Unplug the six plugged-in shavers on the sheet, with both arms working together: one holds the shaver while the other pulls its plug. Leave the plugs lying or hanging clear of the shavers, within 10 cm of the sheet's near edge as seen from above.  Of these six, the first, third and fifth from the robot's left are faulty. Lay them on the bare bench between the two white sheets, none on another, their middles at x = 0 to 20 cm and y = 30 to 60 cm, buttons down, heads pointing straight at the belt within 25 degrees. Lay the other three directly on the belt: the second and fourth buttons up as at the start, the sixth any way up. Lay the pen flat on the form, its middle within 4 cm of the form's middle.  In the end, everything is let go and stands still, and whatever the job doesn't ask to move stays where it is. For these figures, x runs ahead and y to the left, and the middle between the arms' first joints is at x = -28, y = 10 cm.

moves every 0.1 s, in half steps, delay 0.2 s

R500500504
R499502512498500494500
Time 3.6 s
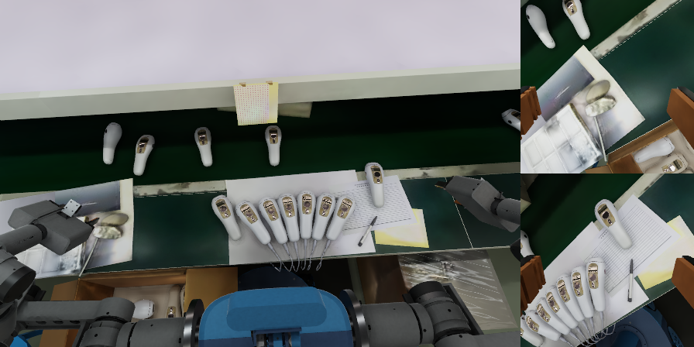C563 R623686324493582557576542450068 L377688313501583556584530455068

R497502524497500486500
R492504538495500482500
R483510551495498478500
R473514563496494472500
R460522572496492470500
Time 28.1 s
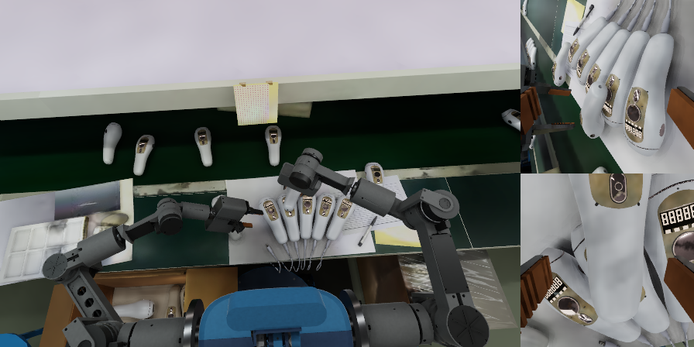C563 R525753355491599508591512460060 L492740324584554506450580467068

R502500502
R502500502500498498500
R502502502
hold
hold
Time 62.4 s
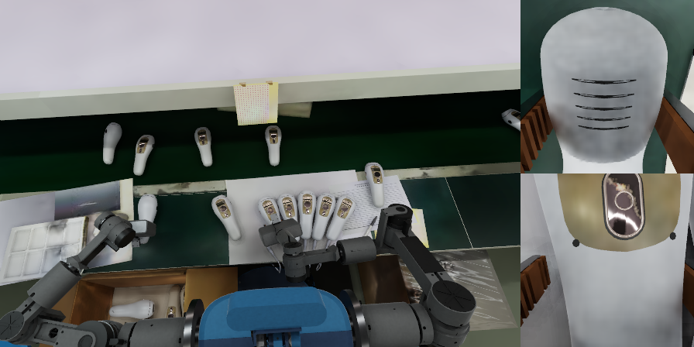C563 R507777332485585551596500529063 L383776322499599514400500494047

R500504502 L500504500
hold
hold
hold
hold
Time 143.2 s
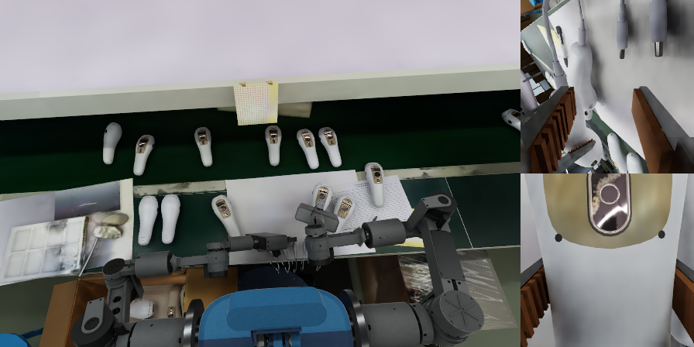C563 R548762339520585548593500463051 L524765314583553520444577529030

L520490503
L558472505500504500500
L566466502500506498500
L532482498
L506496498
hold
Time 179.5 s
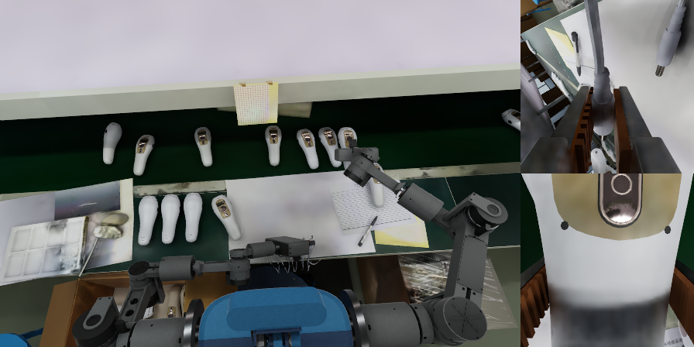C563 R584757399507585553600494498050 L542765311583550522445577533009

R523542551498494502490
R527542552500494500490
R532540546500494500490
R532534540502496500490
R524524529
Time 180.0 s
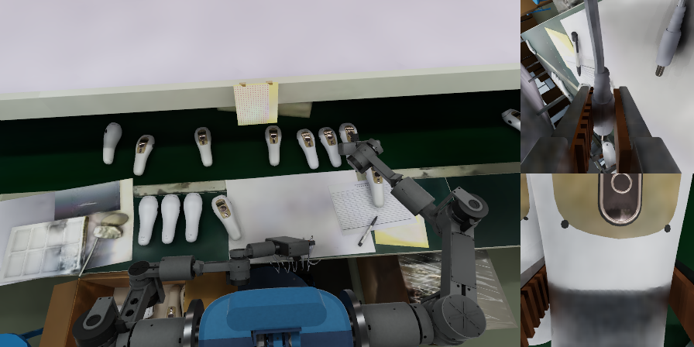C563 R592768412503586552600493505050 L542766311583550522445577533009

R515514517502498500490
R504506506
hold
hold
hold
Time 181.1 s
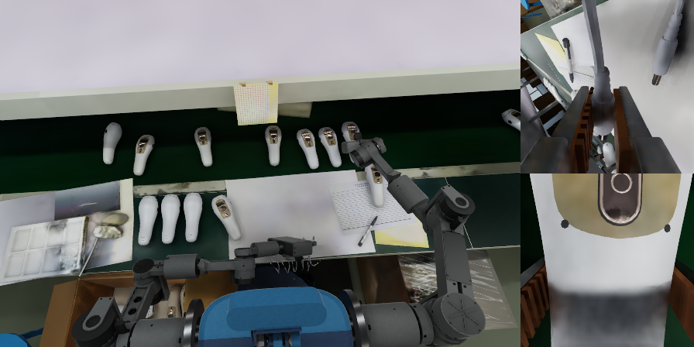C563 R596773417502585553600494506050 L544768311578558521438572532009

R500504500 L514506499499502512492
R500504500 L512506501499502510492
R500506500 L512510501499502510492
R500506500 L512510501499502510492
L510506501500500506492
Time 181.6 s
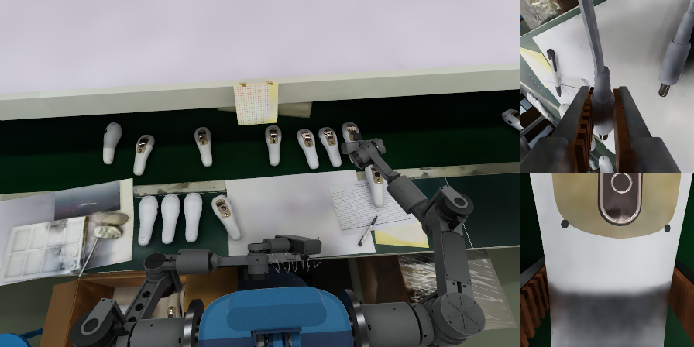C563 R596774417502585553600494506050 L548771311571568519430564533009

R500502500 L508506498500500504492
R500504500 L506508500500502506492
R500506500 L506508500
L504506500500500504492
R500502500 L502506500
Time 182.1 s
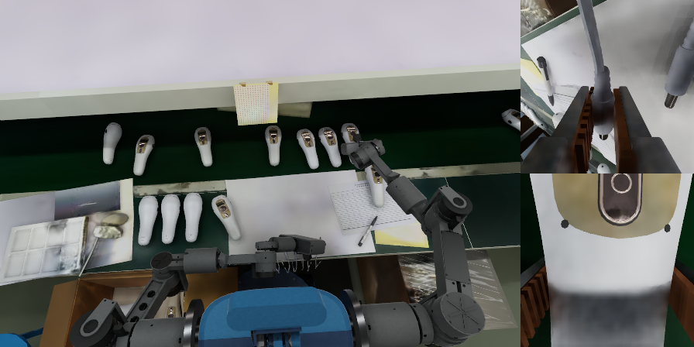C563 R596775416502585553600494506050 L550773311568571518427560533009

R500504500 L502506500
R500504500 L502508500
R500504500 L502508498
L500506500
R502502500 L500506500
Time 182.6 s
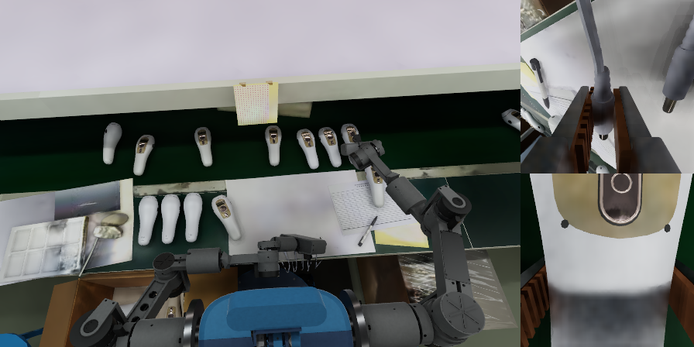C563 R596776416502585553600494506050 L550775312566573518426559533009

R502502500 L500504500
R500504500 L500504500
L500504500
R500502500 L502504500
R500504500 L500506500
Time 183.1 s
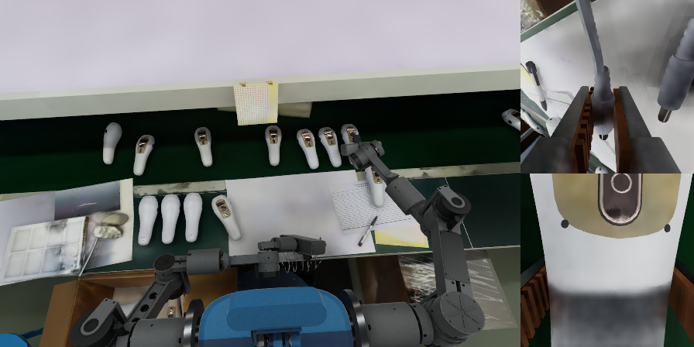C563 R596777416502585553600494506050 L550776312566573518426559533009

R500504500 L500504500
L500504502
R500502500 L500506500
R500504500 L500506500
R500504500 L500504500
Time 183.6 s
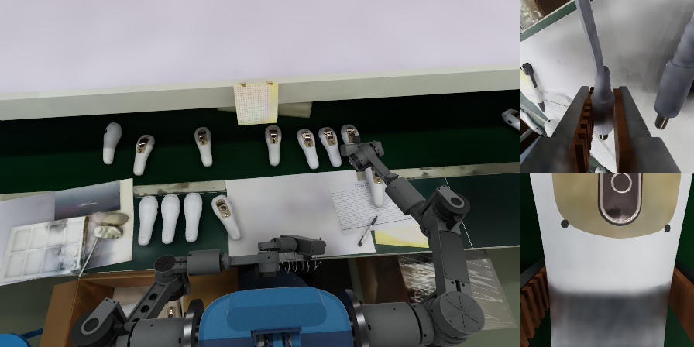C563 R596778416502585553600494506050 L550777312566573518426559533009

hold
hold
hold
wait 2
R500500500500500500514 L500500500500500502514
R500500500500500500511 L500500500500500502512
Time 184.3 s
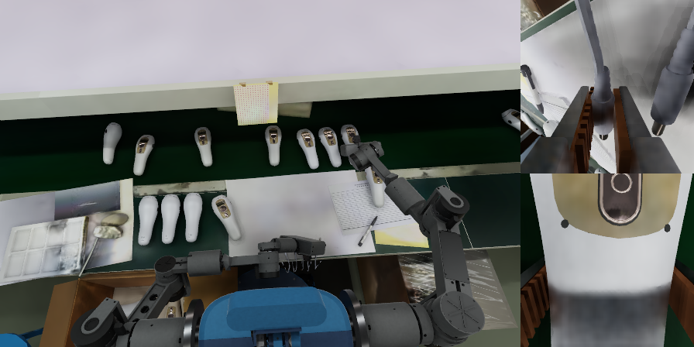C563 R596778417502585553600494506050 L550778312566573518426559533009

hold
hold
hold
hold
hold
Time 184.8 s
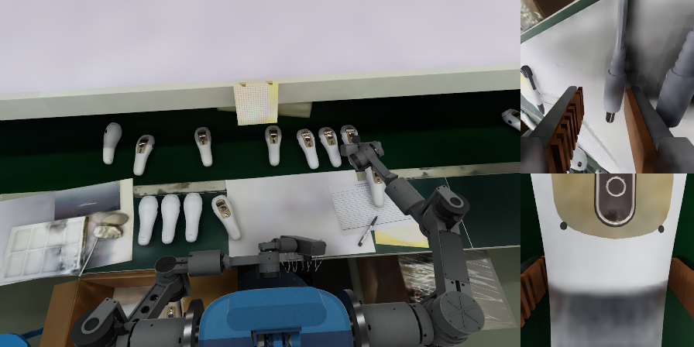C563 R596778417502585553600494506061 L550778311566573518426559533021

R500492500 L500490500
R500482500 L500478500
R500478500 L496474500
R500478500 L492476502
R502476500 L486478503
R500476500 L482478503
R500478500 L482478503
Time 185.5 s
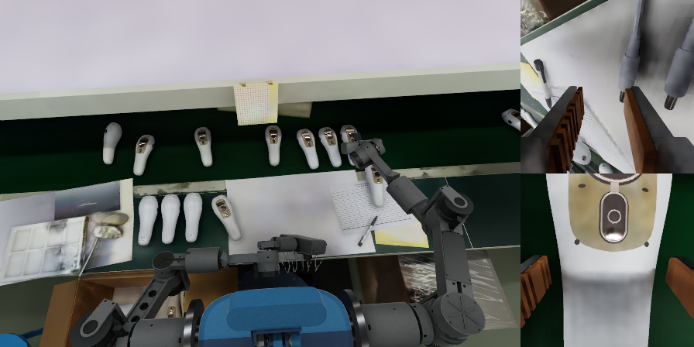C563 R595772417502584554600493506061 L549772311566573518426559533021

R502480500 L484482503
R502478500 L484482503
R500478502 L480480503
R500478502 L480480503
R500476500 L480482505
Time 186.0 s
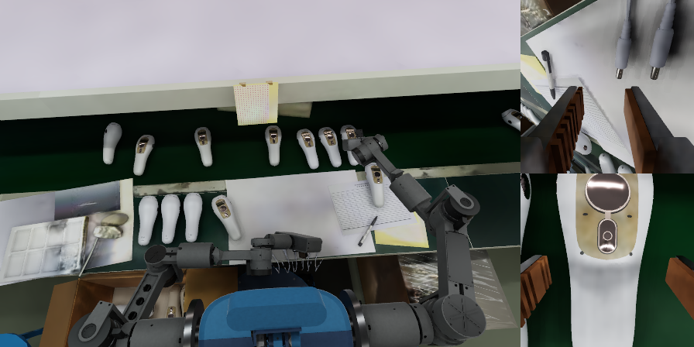C563 R595766417502584554600493506061 L544766312566573518426559533021

R500476500 L480482503
R500478500 L480480503
R500478500 L482480503
R500480500 L484484503
R500480500 L484484503
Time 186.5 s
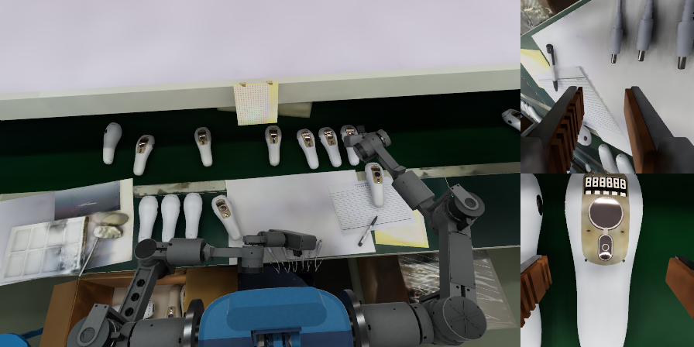C563 R595760417502584554600493506061 L539761312566573518426559533021

R500480500 L482482503
R500488500 L488490503
L496498502
hold
hold
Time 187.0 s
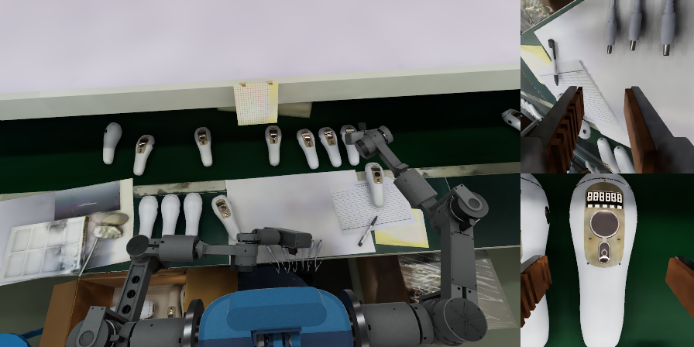C563 R595757417502584554600493506061 L536758313566573518426559533021

R500502496498502502500
R501506482494506506500
R500512464491510512500
R499516446487516515500
R502520428481520519500
R501522412477522521500
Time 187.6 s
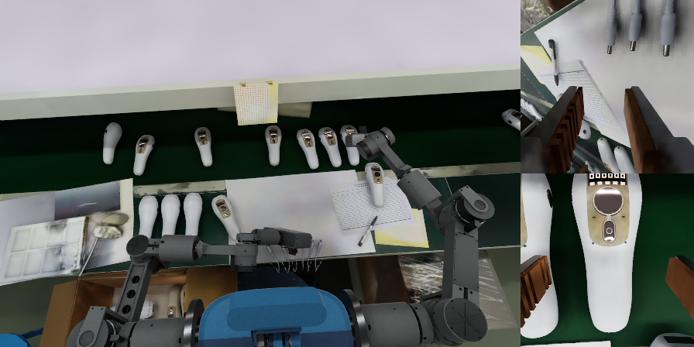C563 R595759409499588547600502498061 L536758313566573518426559533021

R504522394473524519500
R503522378471526518500
R503518368469528516500
R506514358467528512500
R508510354467526510500
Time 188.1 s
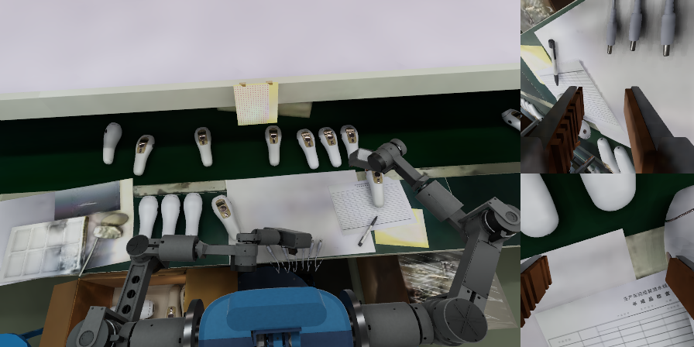C563 R594765379491597524595516472061 L536758313566573518426559533021

R510506352468524506500
R510504356468524502500
R509500366472520500500
R511498380476518499500
R509496400480514497500
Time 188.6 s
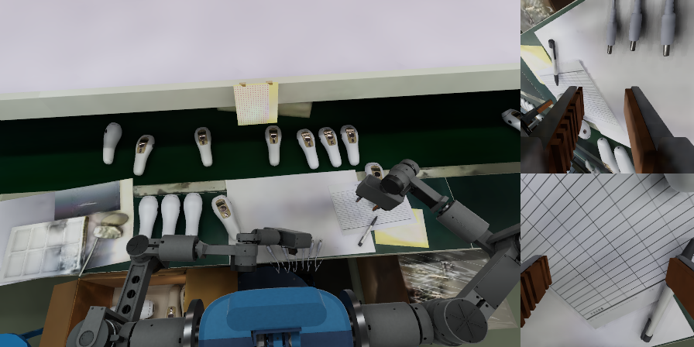C563 R595767339488599496584508447061 L536758313566573518426559533021

R506496428486510497500
R504498460492506498500
R503500486
hold
hold
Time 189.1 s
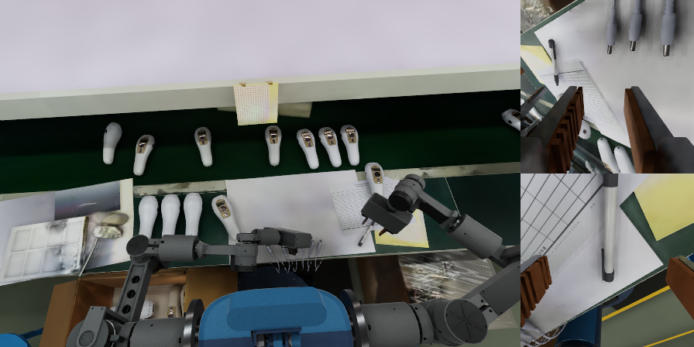C563 R597766323490598486580500440061 L536758313566573518426559533021

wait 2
R496508496500498500469
R494518494502498502469
R494522492500498502491
R496522492
R494520492
